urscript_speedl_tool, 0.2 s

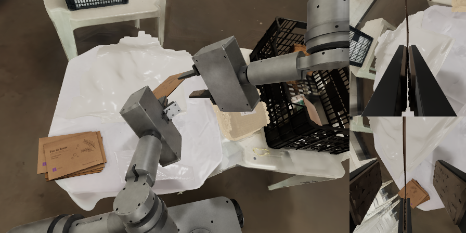R 111 397 302, -46 80 38, 63 60 -50, 50. L 44 429 263, 16 52 84, 62 61 -50, 0. Camera 725, 16 88 45, 98 -18 0

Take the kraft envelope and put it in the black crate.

speedl(in_tool([0.002, -0.003, 0.091, 0.01, -0.01, 0.00]), a=5) # right
rq_move(126) # right
speedl(in_tool([0.000, 0.000, 0.000, 0.00, 0.00, 0.00]), a=5) # left
rq_move(255) # left
